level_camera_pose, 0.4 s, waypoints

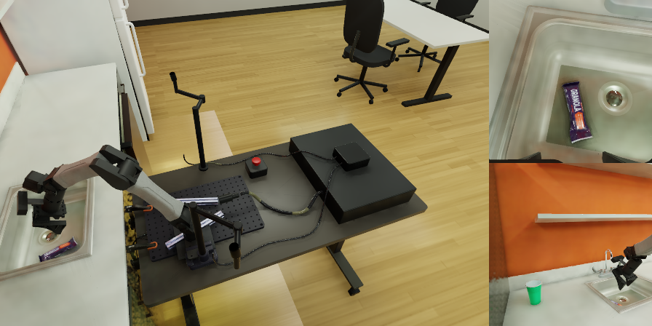R -708 946 638, -50 83 -26, -48 -1 88, 73. Camera 1117, 0 70 72, 100 0 0
R323737409450583474452499588073

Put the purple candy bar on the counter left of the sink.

R315765410461588472444502583073
